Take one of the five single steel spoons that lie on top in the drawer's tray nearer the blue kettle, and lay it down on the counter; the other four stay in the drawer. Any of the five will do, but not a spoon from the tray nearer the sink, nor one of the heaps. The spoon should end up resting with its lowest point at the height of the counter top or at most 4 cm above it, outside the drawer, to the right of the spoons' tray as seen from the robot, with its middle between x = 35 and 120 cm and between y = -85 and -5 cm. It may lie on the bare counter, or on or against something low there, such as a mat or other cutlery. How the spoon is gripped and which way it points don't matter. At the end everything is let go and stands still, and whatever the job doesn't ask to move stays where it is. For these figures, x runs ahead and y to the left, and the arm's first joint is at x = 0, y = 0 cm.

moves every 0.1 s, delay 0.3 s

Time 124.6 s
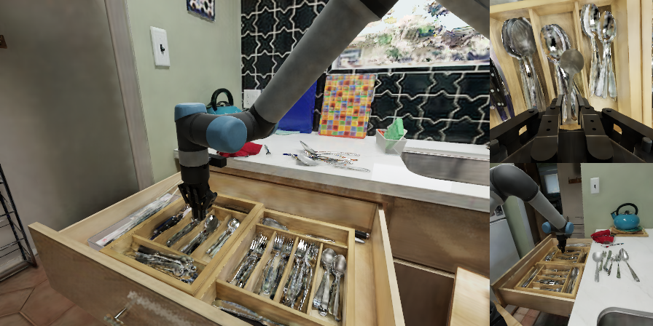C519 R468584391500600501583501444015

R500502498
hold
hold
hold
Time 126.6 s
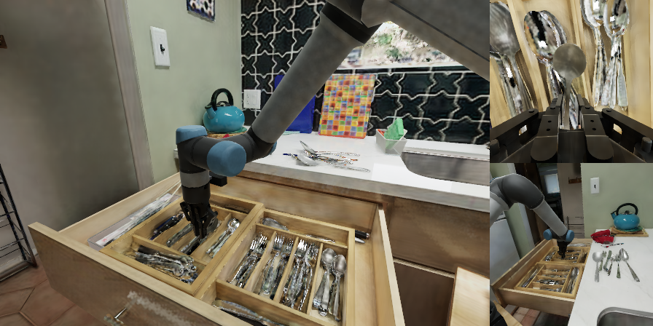C519 R468598390501600499582499442015

hold
hold
hold
hold
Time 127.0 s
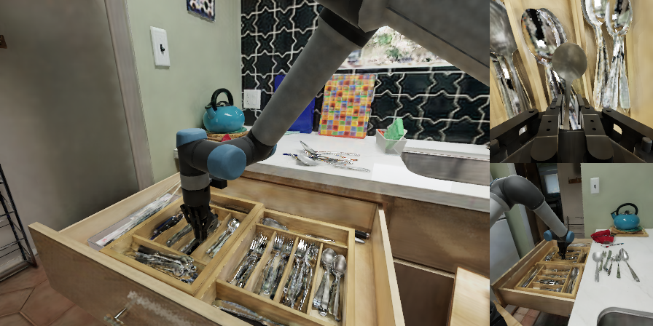C519 R468599390501600499582499442015

hold
R500499500500500500484
R500499500500500500484
R500499500500500500484
hold
R500500500500500500494
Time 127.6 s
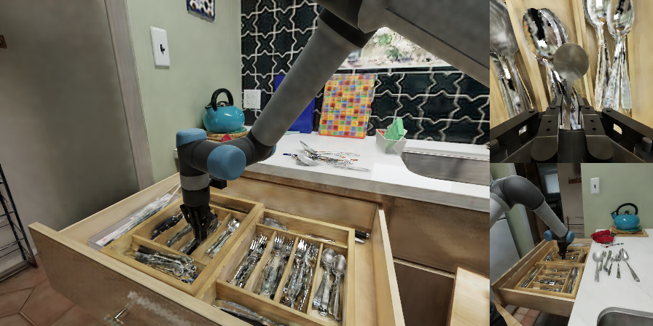C519 R468600390501600500582499442015

R500500500500500500494
R500494500500500500494
R500489500
R501475500
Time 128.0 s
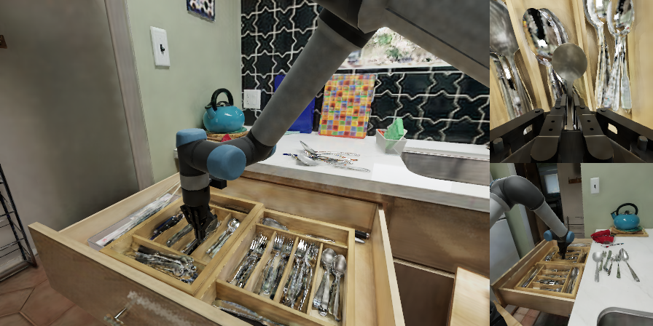C519 R468599390500600500582499442006

R501463501
R505442506
R509425511
R518412522
R526405532500500501494
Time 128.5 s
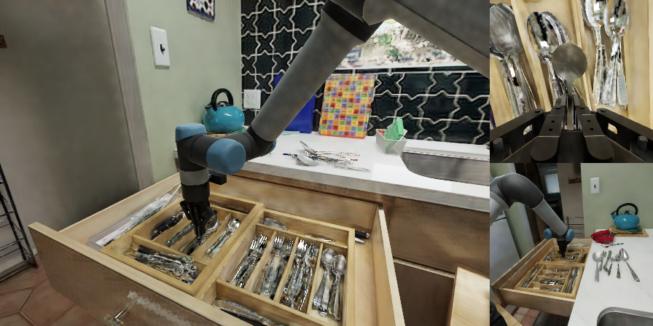C519 R468595390501600500582499442006

R536406544499500502494
R543410554498500502494
R550416562496500503494
R554420568496500503494
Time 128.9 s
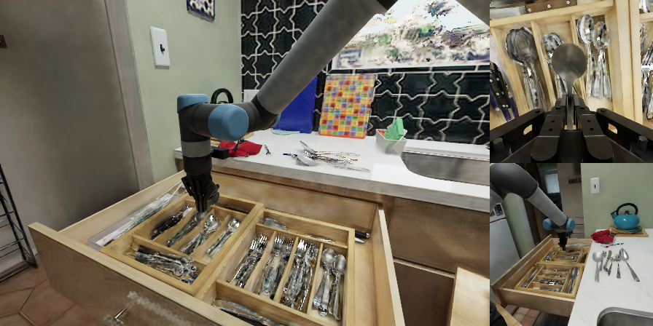C519 R471575394500600500582499442006

R557425573495500504494
R559429576495500504494
R562437580494500505494
R565444583494500505494
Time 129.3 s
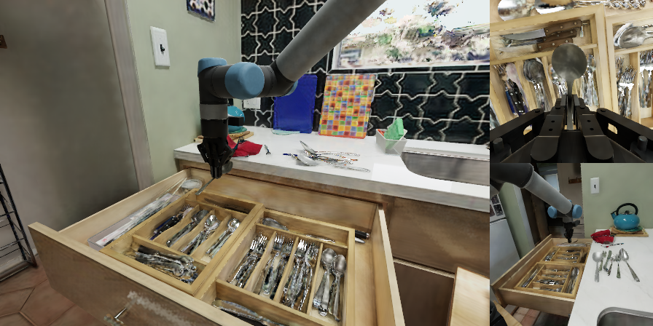C519 R482555408498600497582499443006

R568456587494500505494
R570466590494500505494
R572478592494500505494
R573488593494500504494
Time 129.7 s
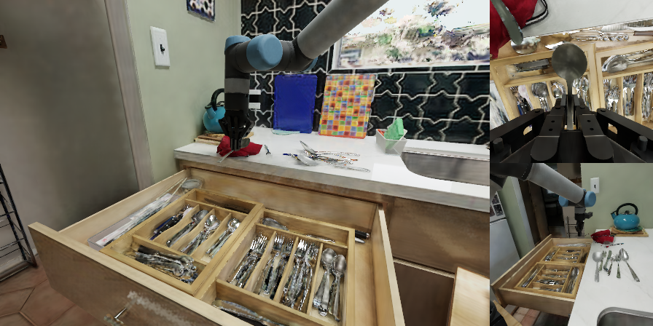C519 R496540427495600492582499443006

R574496593495500504494
R574501593495500503494
R574507593496500503494
R574511592497500502494
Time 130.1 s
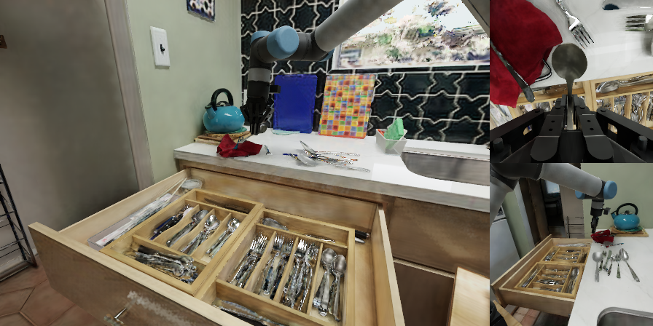C519 R512534448491599487582500443006

R568517584
R562523576
R550525561
R541526548
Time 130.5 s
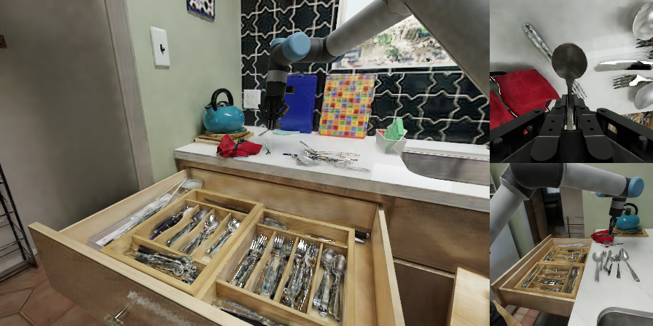C519 R529535471489598483582500443006

R530524535
R523521525
R516517517
R512514512
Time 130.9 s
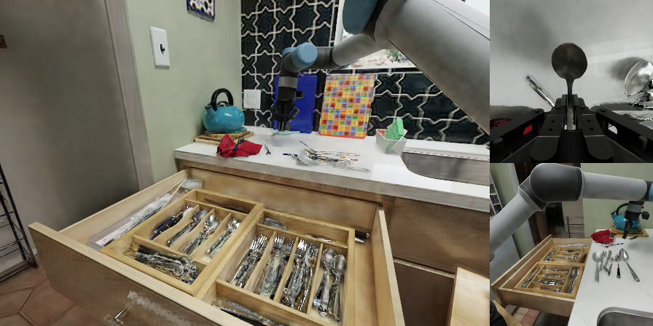C519 R541540486488598482582500443006

R509511509
R507508506
R506506504
R505504503
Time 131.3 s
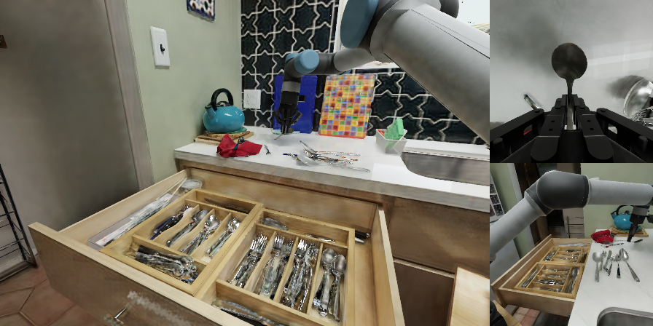C519 R545544491488598482582500443006

R504503502
R504502502
R504502502
R503502502
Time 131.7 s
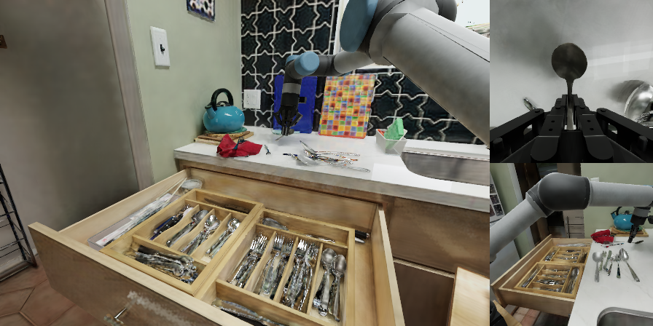C519 R546545492488598482582500443006

R503501501
hold
hold
hold
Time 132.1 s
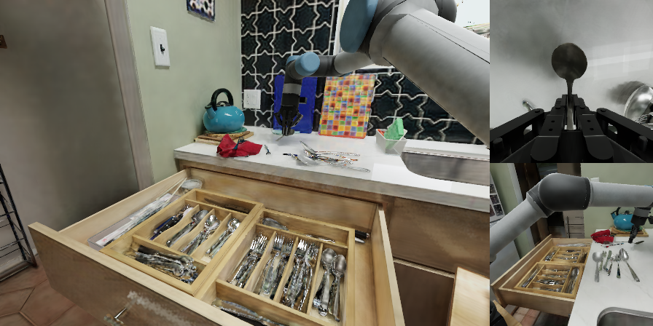C519 R546545492488598482582500443006

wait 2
R499504500
R499508500
R499516500
R499523499
R499525499
R499525499
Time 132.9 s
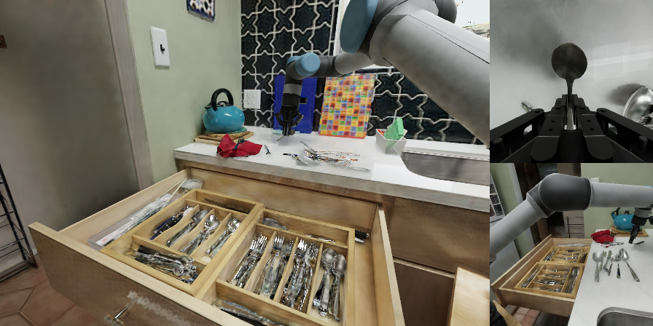C519 R547546492488598483582500443006

R499521499
R499518499
R499514499
R499511499
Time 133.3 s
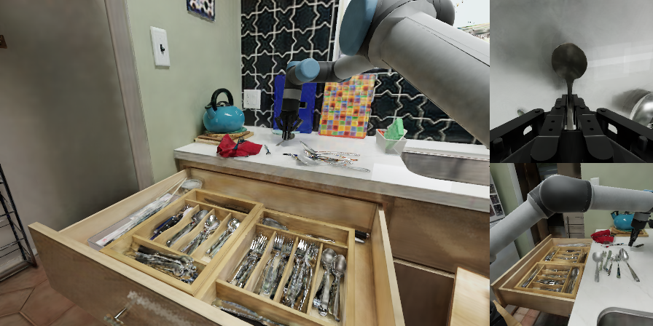C519 R547551492488598483582500443006

R499508499
R499505499
R499504499
R499503499
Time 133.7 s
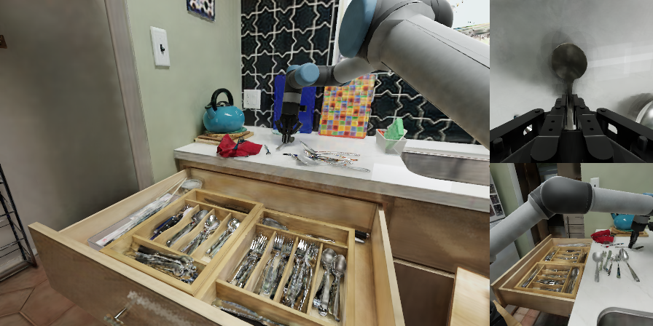C519 R547554492488598483582500443006

R499502499
hold
hold
R499500500500500500540
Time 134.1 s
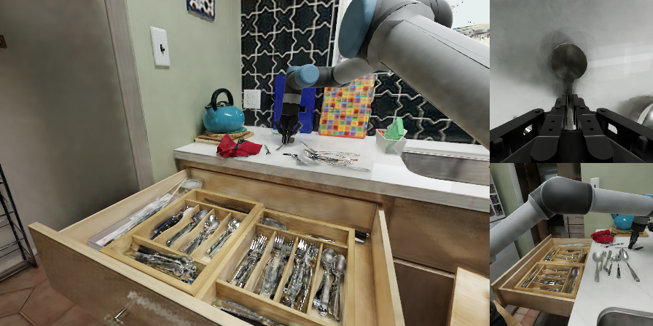C519 R547555492488598483582500443006

R499499500500500500540
R499496500500500500540
R500492499500500500540
R500481498500500500540
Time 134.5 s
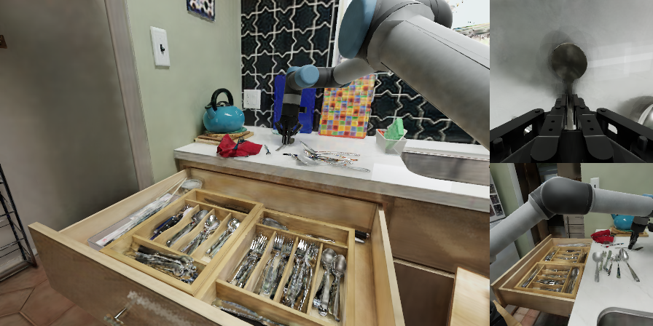C519 R547556492488598482582500443006

R501470497500500500540
R501454496501500500539
R502443495501500500539
R502441495501500501527
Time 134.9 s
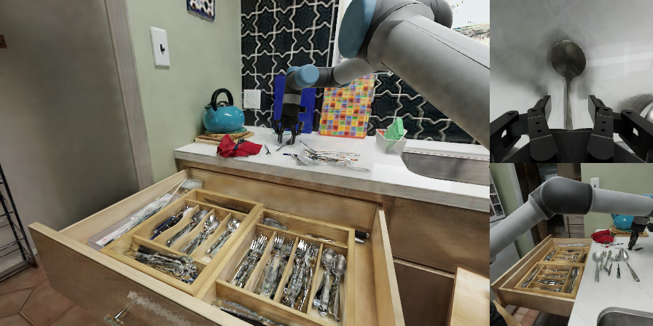C519 R547555492488598482582499443046

R503442496501500501513
R503450497
R503458498
R503466499
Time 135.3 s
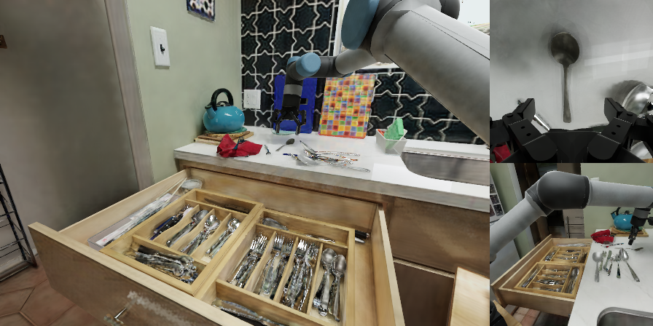C519 R547545490488598481582499443084

R503473500
R503478500
R503482501
R503486501
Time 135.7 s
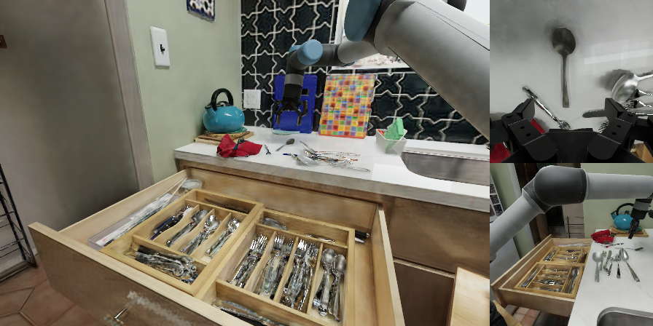C519 R547536489488598481582499443085

R503488502
R502490502
R502491502
R502492502
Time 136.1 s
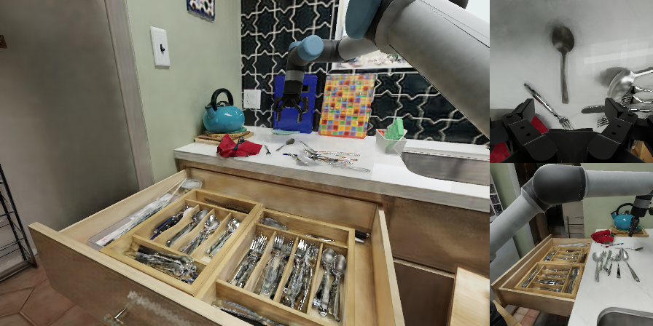C519 R547533489488598481582499443085

R502493502
R502494502
R501496501
hold
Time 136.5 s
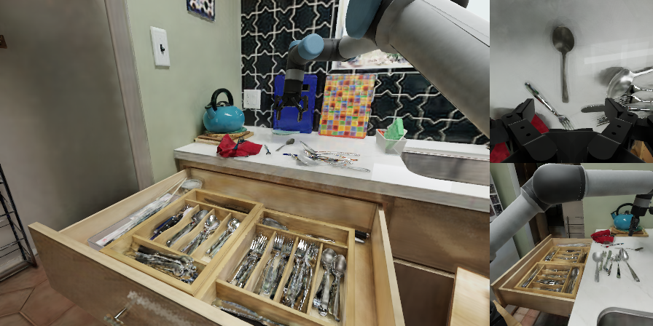C519 R547532489488598482582500443085

hold
hold
R500502500
R500502500
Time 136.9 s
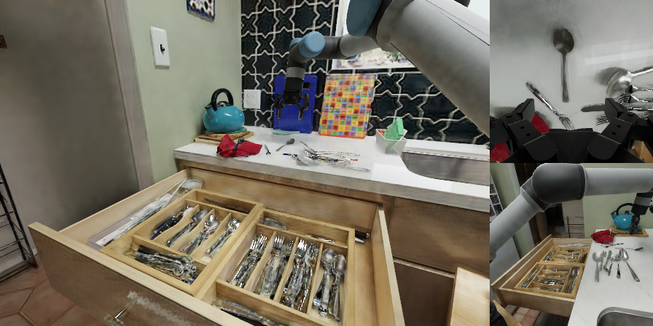C519 R548530489488598483582500443085

R500502500
R500502500
R500502499
R500502499
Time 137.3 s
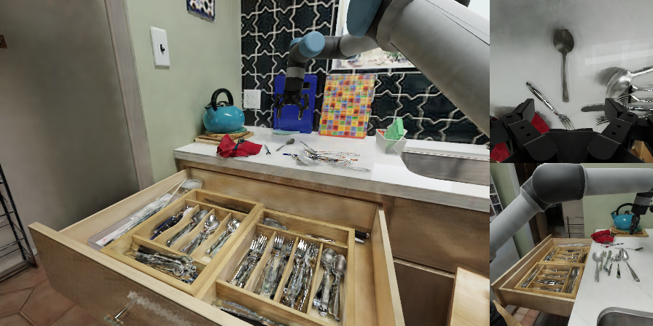C519 R548530489488598483582500443085

R500502499
R500502500
hold
hold
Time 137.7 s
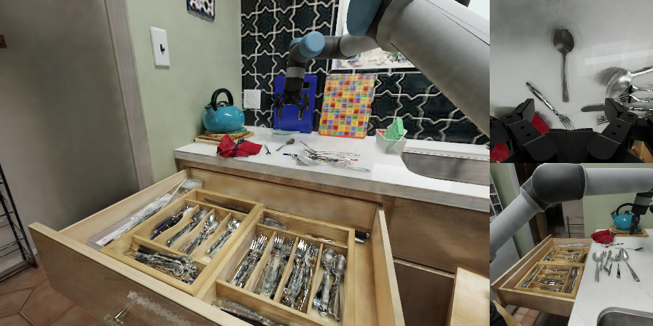C519 R548530489488598483582500443085

hold
hold
hold
hold
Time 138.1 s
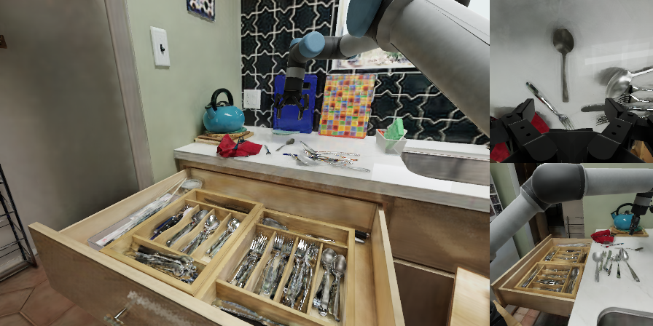C519 R548530489488598482582500443085

done
